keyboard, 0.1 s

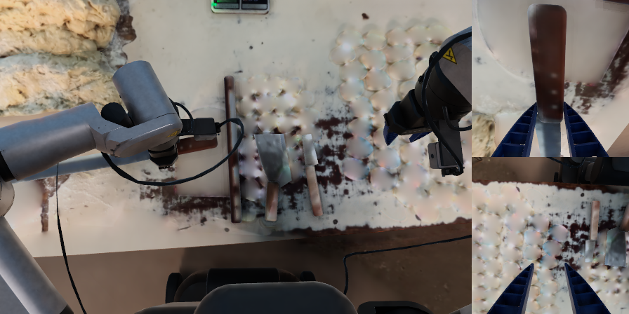R 323 690 178, 3 98 -19, -99 1 -13, 43. L -159 811 183, -8 100 -3, 22 -1 -97, 35. Camera 892, 0 98 20, 100 0 0

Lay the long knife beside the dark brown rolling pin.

L> d3 r13 s3 e3 j2 x35
